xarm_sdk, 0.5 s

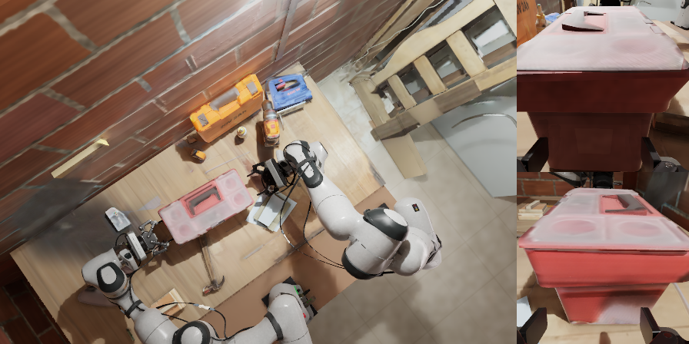R 499 81 88, 17 91 -38, 99 -17 5, 90. L 571 488 78, -12 -89 -43, -99 13 0, 89. Camera 449 85 1373, 6 -5 -100, -61 -79 0
right.set_servo_cartesian([499.1, 81.4, 87.9, 173.0, -67.7, 86.9])
right.set_gripper_position(850)
left.set_servo_cartesian([570.8, 488.1, 78.3, -179.7, -64.5, -97.7])
left.set_gripper_position(847)

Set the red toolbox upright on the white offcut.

right.set_servo_cartesian([509.3, 82.3, 78.9, 173.1, -66.8, 87.4])
right.set_gripper_position(848)
left.set_servo_cartesian([570.7, 488.3, 78.2, -179.6, -64.5, -97.8])
left.set_gripper_position(849)
